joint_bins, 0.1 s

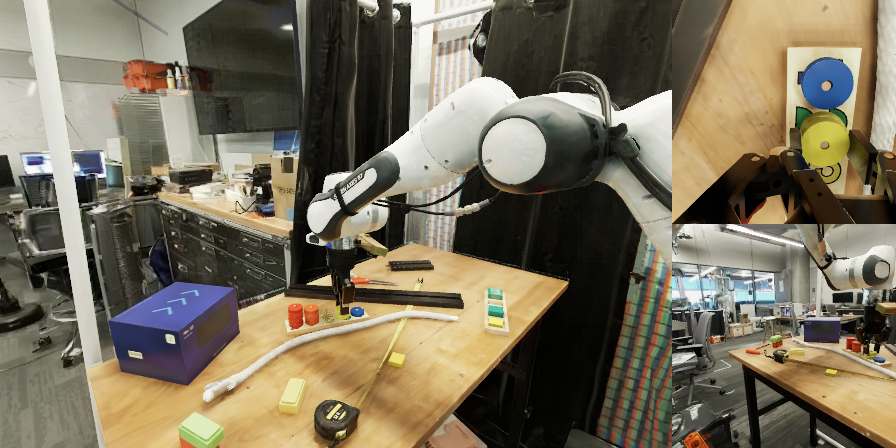R joints 0 35 -8 -89 6 124 -72, 695 -70 41, 0 0 -100, -88 47 0, 35. Camera 125 469 470, 71 -66 -25, -68 -73 -3

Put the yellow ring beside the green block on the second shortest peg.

128 128 128 128 128 128 127 154
